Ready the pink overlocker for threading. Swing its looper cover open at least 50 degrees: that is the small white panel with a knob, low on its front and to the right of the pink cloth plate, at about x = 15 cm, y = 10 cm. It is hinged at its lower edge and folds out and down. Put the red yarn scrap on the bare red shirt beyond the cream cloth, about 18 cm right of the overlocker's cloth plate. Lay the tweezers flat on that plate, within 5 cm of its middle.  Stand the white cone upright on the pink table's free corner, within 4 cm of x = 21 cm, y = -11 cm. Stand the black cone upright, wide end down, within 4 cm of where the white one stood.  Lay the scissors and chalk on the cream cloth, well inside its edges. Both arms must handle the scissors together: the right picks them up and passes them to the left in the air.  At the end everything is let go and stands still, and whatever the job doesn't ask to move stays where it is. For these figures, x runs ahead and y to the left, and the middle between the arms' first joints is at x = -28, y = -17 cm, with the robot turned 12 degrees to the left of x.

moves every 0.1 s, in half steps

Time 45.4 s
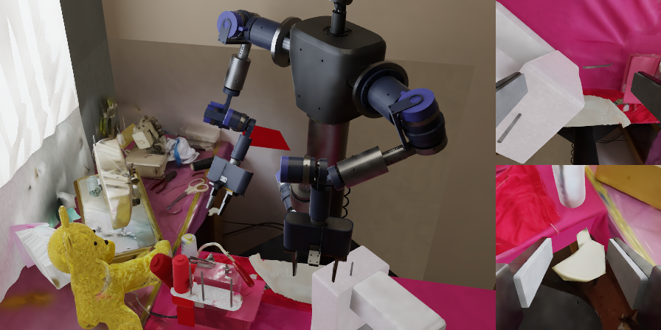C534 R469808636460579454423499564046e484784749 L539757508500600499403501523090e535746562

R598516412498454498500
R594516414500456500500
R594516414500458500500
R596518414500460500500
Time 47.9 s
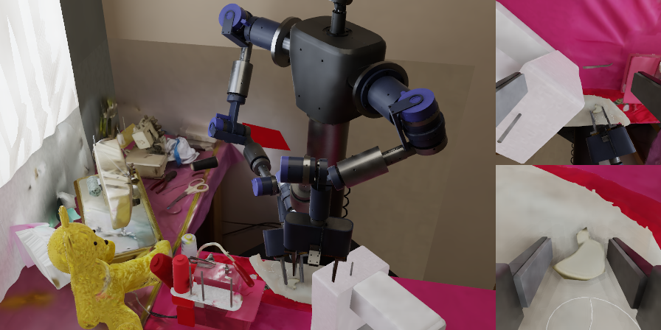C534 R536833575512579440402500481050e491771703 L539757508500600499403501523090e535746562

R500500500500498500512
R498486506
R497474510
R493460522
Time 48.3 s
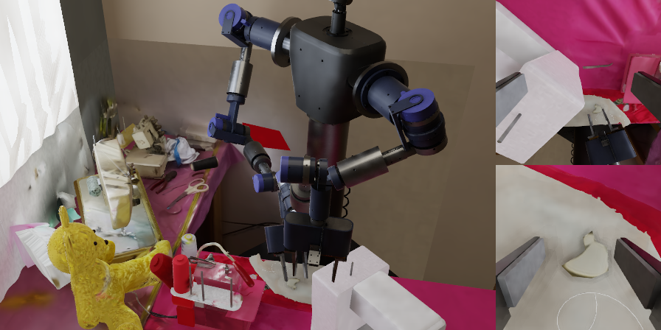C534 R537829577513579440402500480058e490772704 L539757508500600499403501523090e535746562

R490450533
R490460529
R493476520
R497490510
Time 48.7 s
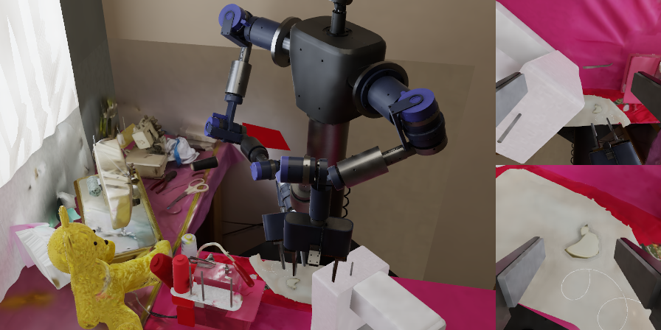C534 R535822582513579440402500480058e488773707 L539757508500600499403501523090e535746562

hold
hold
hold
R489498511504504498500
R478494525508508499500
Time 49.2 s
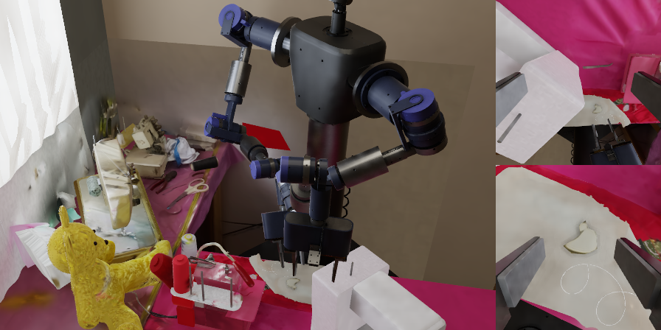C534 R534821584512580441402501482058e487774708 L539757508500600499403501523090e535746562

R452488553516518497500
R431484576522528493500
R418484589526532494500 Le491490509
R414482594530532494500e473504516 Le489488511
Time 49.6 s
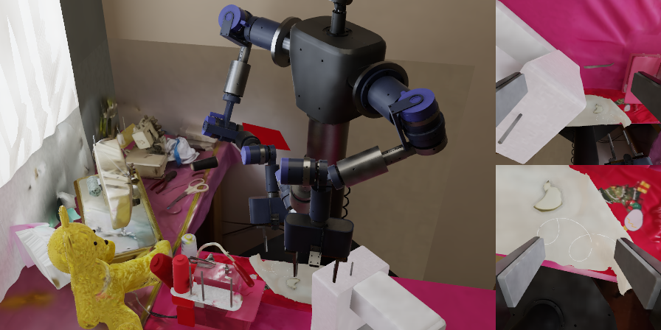C534 R519818600505589455400507503058e484775712 L540758508501600499403501523090e535745563

R413480596531534492500e469502512
R413478596529534492500
R411480596530534494500
R414480594530534494500
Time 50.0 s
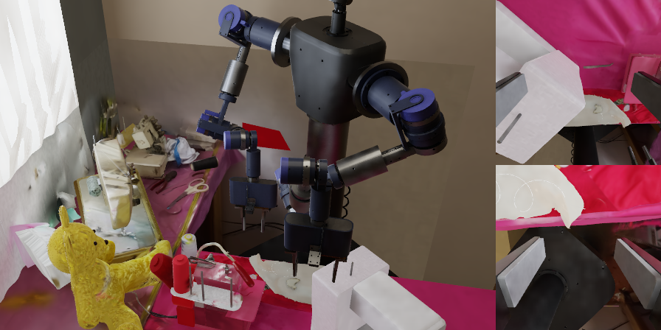C534 R501814620500597475405508530058e479776715 L540758508501600499403501523090e535745565

R414480594529532492500 L495506510496508500500
R411484596527530492500 L489512519492514499500
R409488596524526494500 L471530542484530501500e524532588
R410492594522522495500 L458544559478544501500
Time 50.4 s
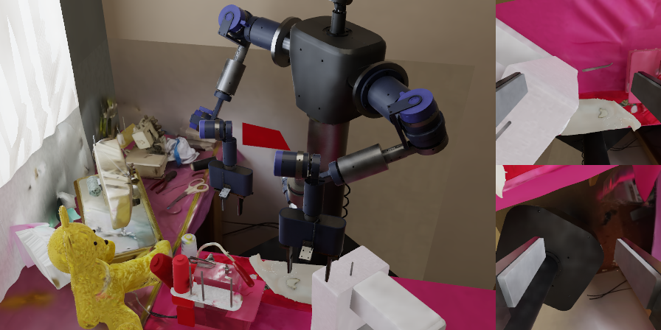C534 R482811640502600494414505550058e471776719 L535762513499599490408503538090e540750574

R406498594520520495500 L453554575476552500500
R406502592518516495500 L451558579472556500500e640612539
R404508590514510495500 L451570581472554504500e660604533
R404514590512506497500e460502563 L447578581471552508500
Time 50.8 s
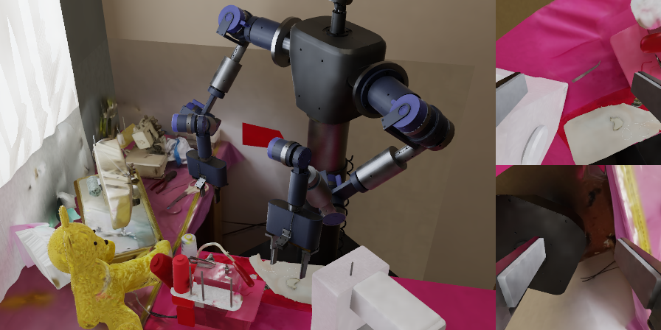C534 R462811659506600506419501559058e461776730 L523774529488595471428512569090e567770587

R402522590508502497500e463502574 L445588575477540516475
R404526586504498496500 L443596568482530527475e683550544
R404528586504496498500 L448604561488522533466e696536529
R404530586504496498500 L450608555489516537473
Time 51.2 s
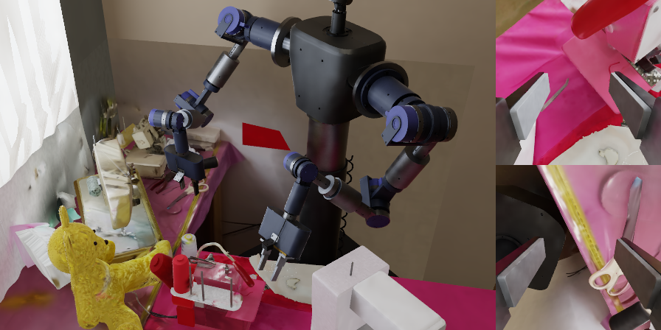C534 R442817677507599510418500557058e453775745 L510793543461585464441507580047e603779595

R419536575504498498488 L459594545492512534473
R436542562502498498488 L467580540494510526480e625502464
R461534540500498500491 L476552524497506518486e578506437
R478524527502500500494 L487532511495506510492
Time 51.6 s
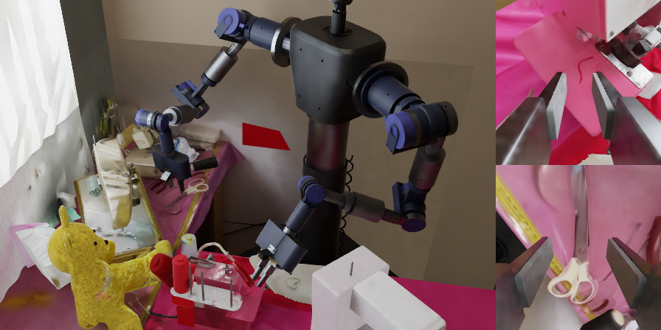C534 R431824688508599511417500556044e449773757 L503808550445576464445500584021e626780591

R491512511 L494514502498502506500
L498504498e507502482
Le501502484
L498498498
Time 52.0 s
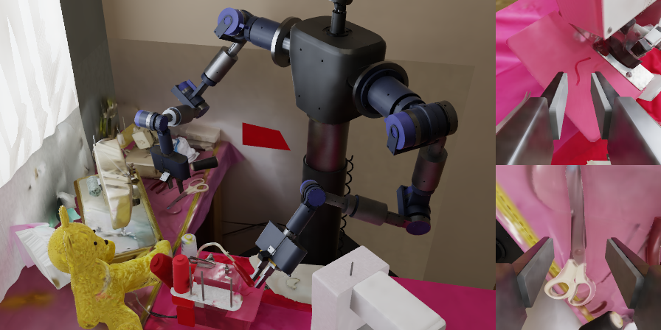C534 R430825689508599512417500556043e449773758 L503809550444575464446499584019e629780588

hold
L498496498
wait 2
L498504496498506500500
L494506496500512500500
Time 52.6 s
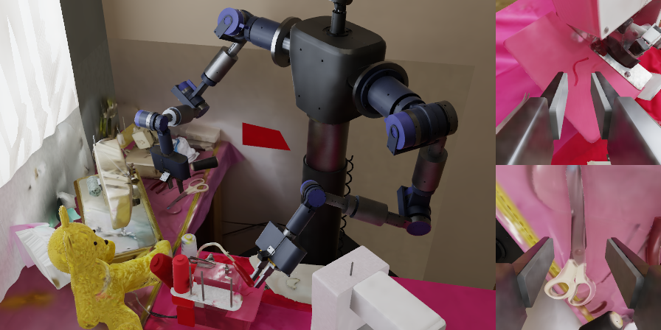C534 R430825689508599512417500556043e449773758 L502809551443574465447500585019e629780587

L489510491500520500500e511506421
L485512487500526500500e512504405
L487512485498522500495
L489510491500514500495
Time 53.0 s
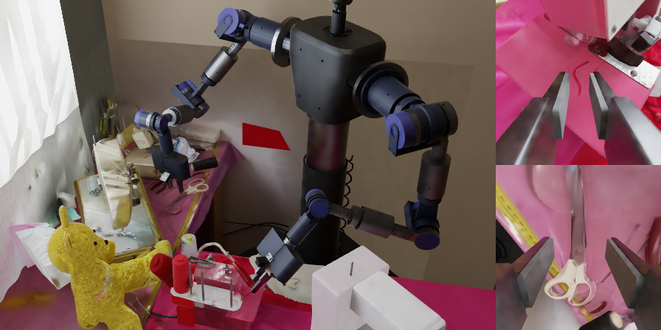C534 R430825689508599512417500556043e449773758 L500812549438575475462500592016e631781572

L488510493500506500500
L488512493
L494506498
hold
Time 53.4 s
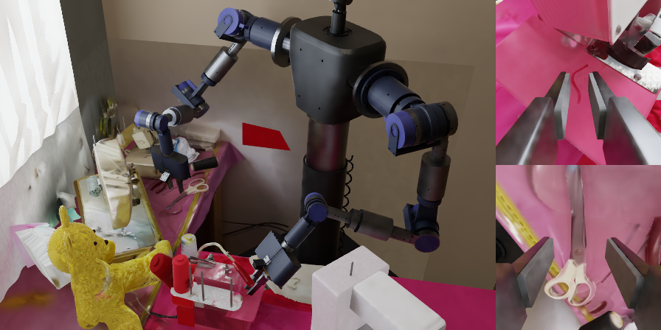C534 R430825689508599512417500556043e449773758 L498813548438574476464500593015e631781570

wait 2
L500502500
L500504500
L500504500
L500504500
L500500500
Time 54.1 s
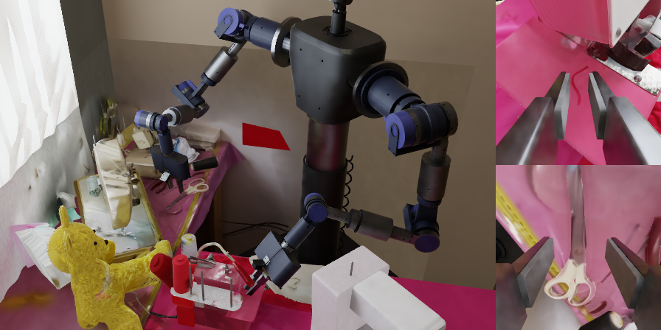C534 R430825689508599512417500556043e449773758 L498813548437574476464500593015e631781570

L500500500
L500500500
L502498500
L502496500
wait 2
L500502500
L498504502
L498502500500502500495
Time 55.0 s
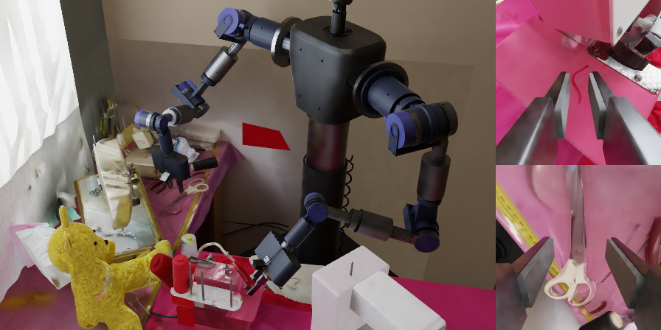C534 R430825689508599512417500556043e449773758 L498813548438574476464500593014e631781570

L498500500500502500495
L500500500500500500495
L500500500500500500495
L500502500500500500495
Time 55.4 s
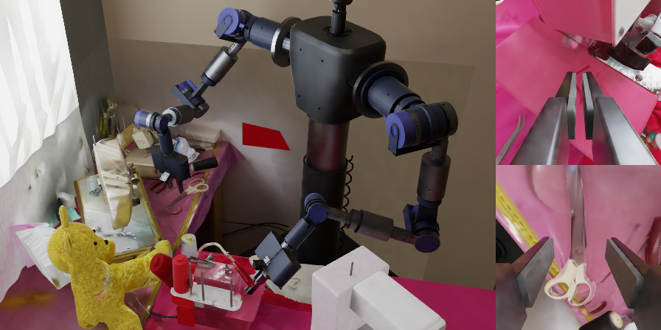C534 R430825689508599512417500556043e449773758 L498813547437574476464500593004e631781570

L500502500500500500495
hold
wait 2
L504492502500500500507
L508486505
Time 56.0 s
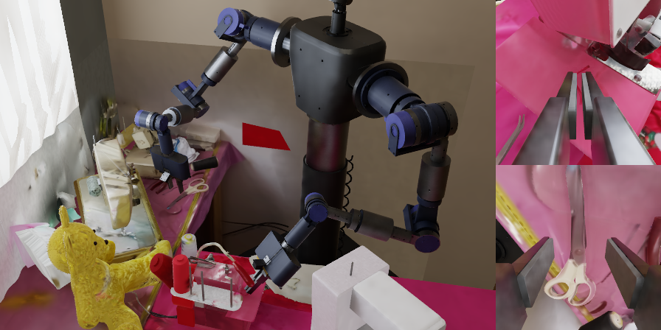C534 R430825689508599512417500556043e449773758 L498813548437574476464500593004e631781570

L518484507
L527484510
L520492507
L506498502
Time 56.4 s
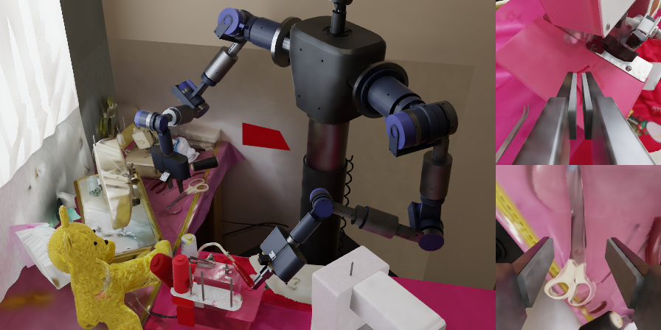C534 R430825689508599512417500556043e449773758 L502810549437574476464499593004e634780571

hold
hold
L499500516
L496502532
L492502566
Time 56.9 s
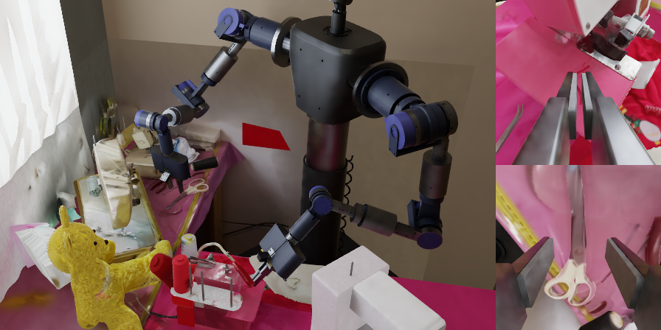C534 R430825689508599512417500556043e449773758 L501810554437574476464500593004e633780574

L490502594
L478512613
L468524616
L451542601e453506515
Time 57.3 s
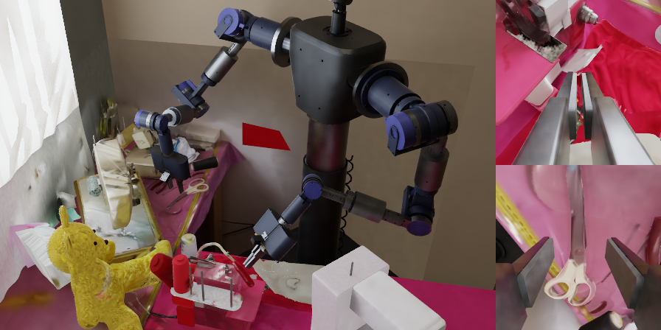C534 R430825689508599512417500556043e449773758 L496815577438574476464499593004e629780587

L436554582e437510488
L438548552
L447540541
L464534524e458506471
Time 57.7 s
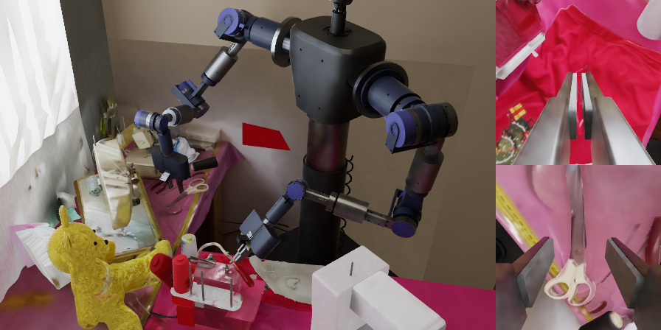C534 R430825689508599512417500556043e449773758 L485825588438575476464500593004e618781586

L475526514e465506456
L484526501
L488526503
L490524499
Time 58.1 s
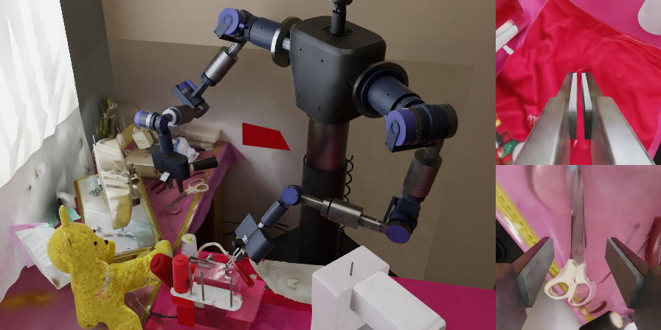C534 R430825689508599512417500556043e449773758 L482831589438575476464500593004e614782580

L494522498e486502465
L498512498e488502467
L498504496
hold
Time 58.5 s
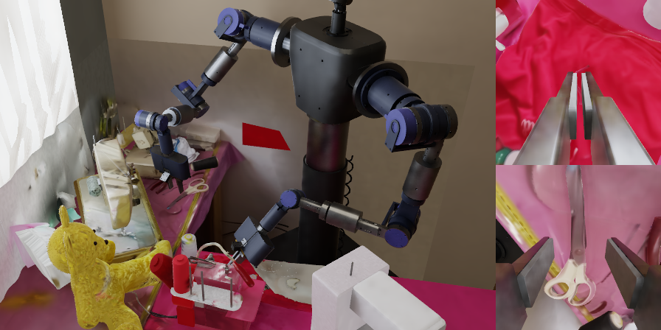C534 R430825689508599512417500556043e449773758 L481833589438574476464500593004e612782577

hold
hold
L500500500500500500514
L500498500500500500514
L504490504500500500505
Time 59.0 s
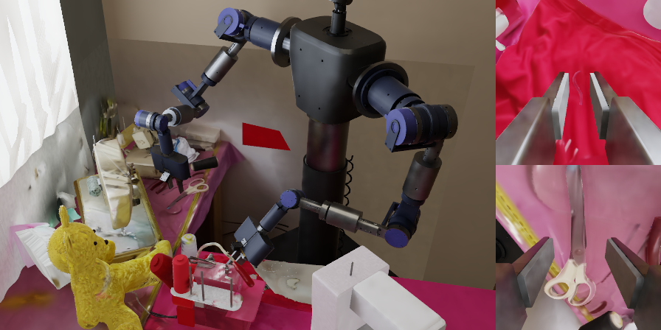C534 R430825689508599512417500556043e449773758 L481833589438574476464500593017e612782576

L509480511e497500484
L521468517e505500484
L531462518
L525470516
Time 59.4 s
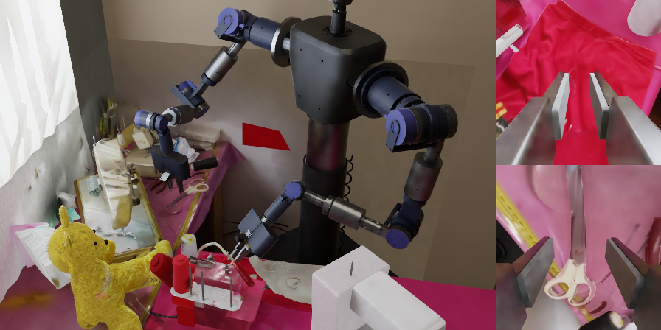C534 R430825689508599512417500556043e449773758 L485826592437574476464500593017e613782575

L517482511
L508490507e499500490
Le495500486
hold
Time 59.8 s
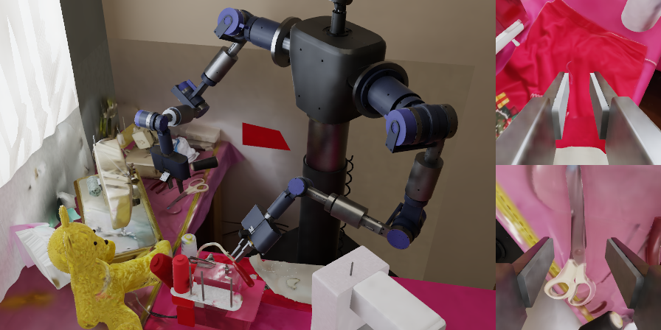C534 R430825689508599512417500556043e449773758 L487824594438575476464500593017e614782575

hold
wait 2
R502514502
R506528504
R508536507500500500491
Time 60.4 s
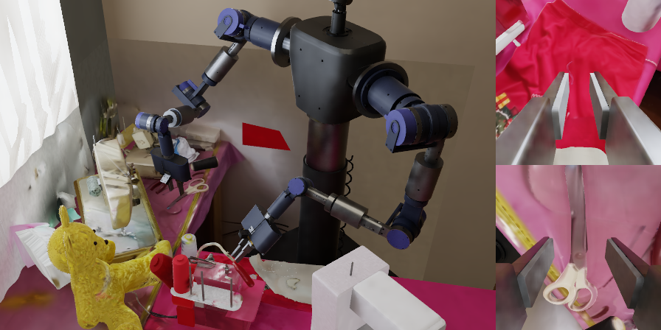C534 R431828689508599511417501556043e450774759 L487824594438575476464500593017e614782575

R505540508500498500491
R505534508
R504524504
R502520502
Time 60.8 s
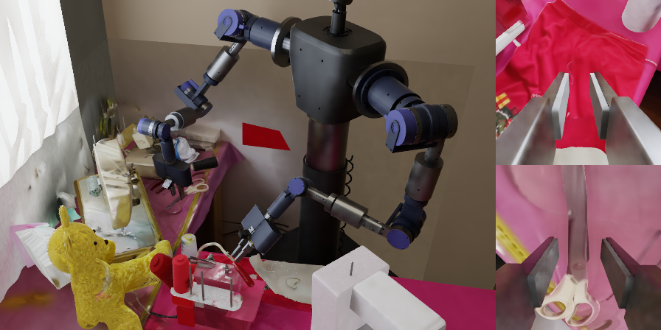C534 R431835690508599511417500556035e452774762 L487824594438575476464500593017e614782575

R502518502
R502510502500500500475
R500502500500500500475
R500500500500500500488
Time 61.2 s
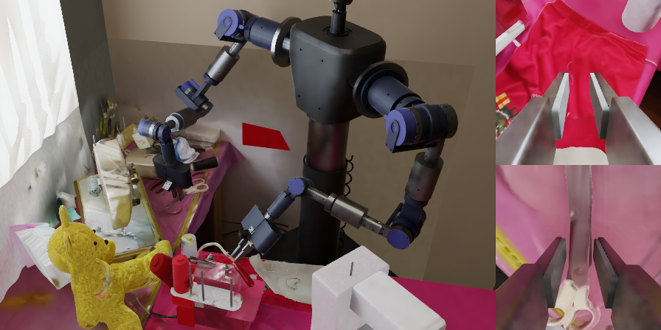C534 R431837691508599511417500556023e453775762 L487824594438575476464500593017e614782575

R500500500500500500488
R500500500500500500488
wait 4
R502482498 L504498498504492498500
R504466496 L506494498508486499500
R528444472500514500490 L512486503518470495506
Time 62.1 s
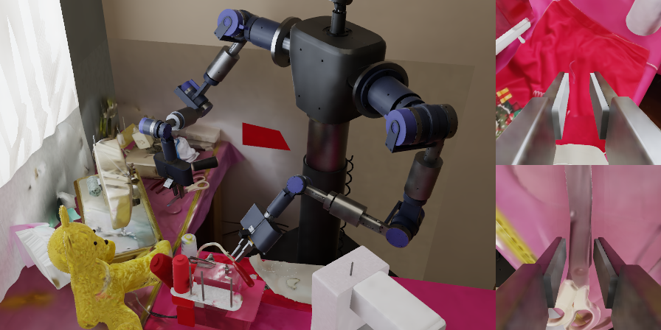C534 R433832691508599512418500557023e453775760 L488823593441576474456496590019e612782578

R549426449500528500490 L516480501525458492506e467496542
R575438423498542500490 L520476505529452490507e455494541
R590456410498552500490 L520472503531448490505
R595466400498554500490 L520472505531446490507
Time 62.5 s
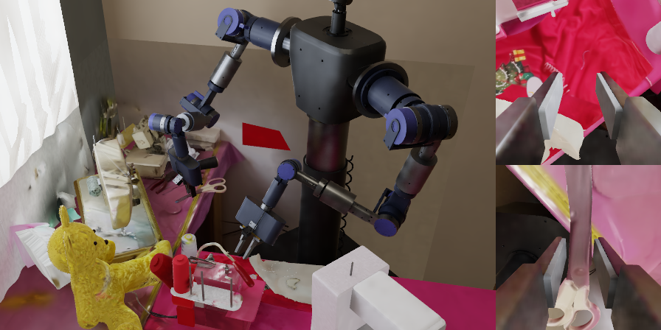C534 R449821675511599509442499581023e462778744 L493819593457586473426484565030e605780589

R595468398498554498490 L520472505531446490506e451488537
R591474394498556498490 L520472505531446492507e449490521
R587480392500560500490 L518472501531448492506
R584484389500560500490e598486406 L520472503533448490507
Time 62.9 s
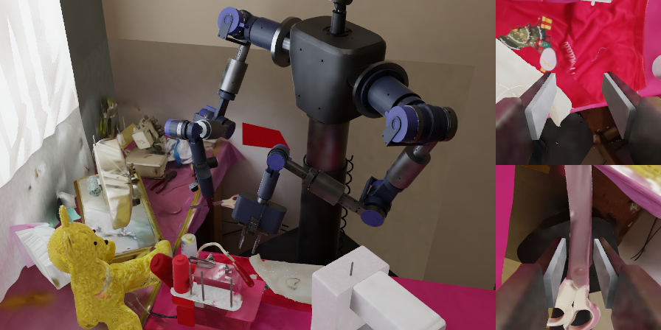C534 R467816653513599503483499599023e479778724 L498813594473594479406479526041e596778596

R582486387498560500490e596480412 L522472505533446490505e448490497
R582490385498562498490 L520472503531446490507e450496475
R580492383498562498490 L518472501529448490506
R578494383498562500490 L518472503531448490507
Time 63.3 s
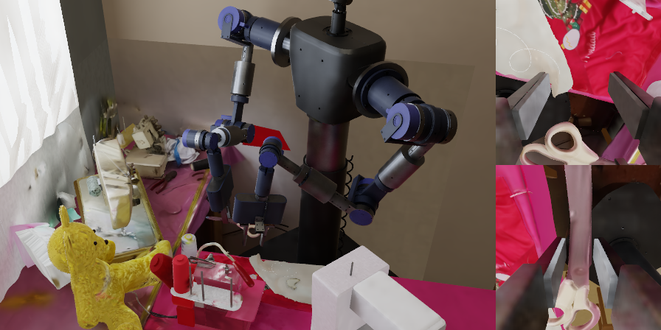C534 R483815629513599496531500595023e497772707 L503808594487599494403486481051e587776595

R578494383500562500490e546462435 L520472505531448490506e471496480
R569494398500554500490e522466445 L516476501527456492505e479500479
R554494413498544500490 L512480499522464493500
R538496440498530500490 L510486501514474495500
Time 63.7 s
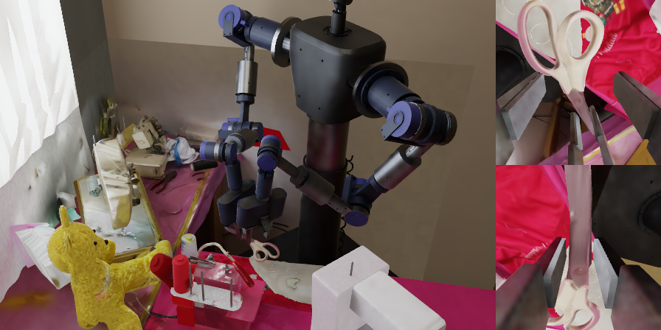C534 R495815610511599491564500577023e504765697 L506803594492599509413498450058e583775593

R525496462500518500490 L506490502510482497500e497504480
R511496483500510500490e479496491 L504496502506492498500e500504476
R502498494e480502499
hold
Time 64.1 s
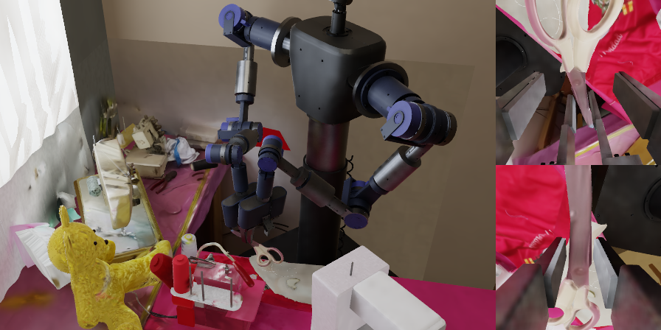C534 R498814606511599490569500573023e503764694 L507803595493599512416500445058e582776591

hold
hold
hold
L500518504
L500538506500502500500
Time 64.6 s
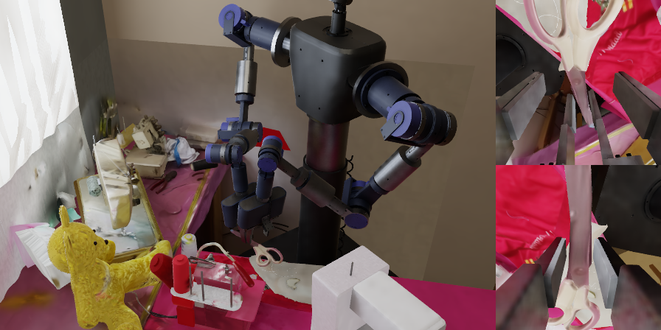C534 R498814606510599490569500573023e503764694 L506804595492599512416500446058e583776590

L501546508e526514466
L501548508e525514454
L500540502
L500532502
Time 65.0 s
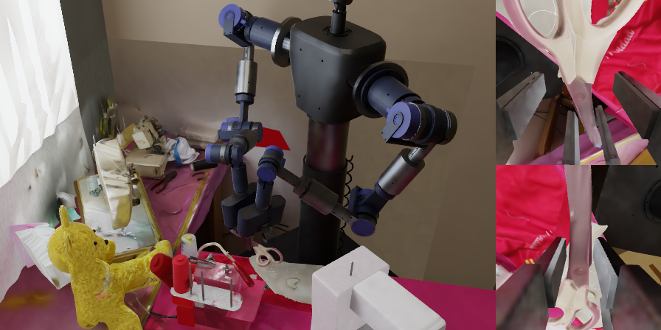C534 R498814606510599490569500573023e503764694 L506813597492599512415500447058e587778584

L500516502500500500471e508504476
L500506502500500500471e502502476
L500502498498502500487
L500500500500500500492
